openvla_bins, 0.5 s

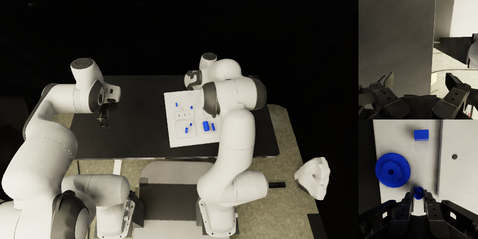R 148 -150 1361, 0 50 87, 13 86 -50, 14. L -317 -6 977, -1 54 84, 3 84 -54, 85. Camera 1140, 1 -50 -86

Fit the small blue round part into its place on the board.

119 116 112 128 125 123 0 128 128 128 128 128 128 255
